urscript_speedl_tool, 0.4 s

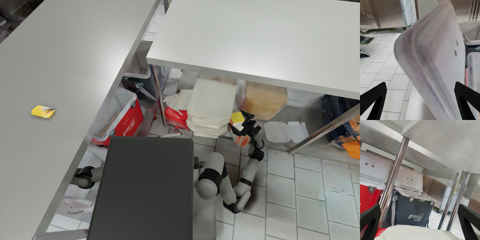R 280 871 475, -75 -44 49, 64 -32 69, 90. L -746 789 497, 8 17 98, 99 11 -10, 81. Camera 1449, -2 88 47, 100 2 0

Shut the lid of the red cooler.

speedl(in_tool([0.000, 0.000, 0.000, 0.00, 0.00, 0.00]), a=5) # right
rq_move(0) # right
speedl(in_tool([0.000, 0.000, 0.028, 0.02, -0.03, -0.04]), a=5) # left
rq_move(23) # left
